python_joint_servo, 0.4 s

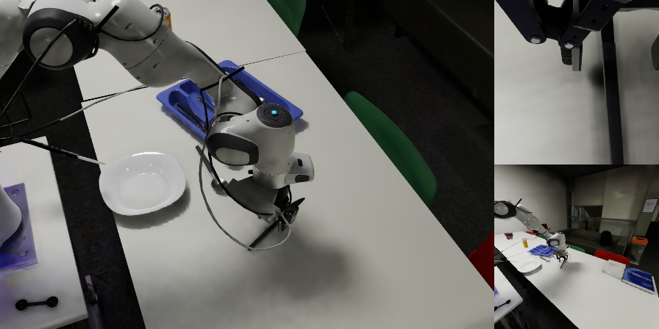R joints -8 43 -13 -101 17 144 -59, 618 -228 36, 2 1 -100, 47 -88 0, 58. Camera 246 -993 1111, 26 64 -72, 93 -37 0
arm.servo_j([-0.134, 0.759, -0.233, -1.767, 0.303, 2.517, -1.034])
arm.gripper.move(0.058)

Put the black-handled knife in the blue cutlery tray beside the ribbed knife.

arm.servo_j([-0.127, 0.801, -0.237, -1.735, 0.303, 2.509, -1.007])
arm.gripper.move(0.059)
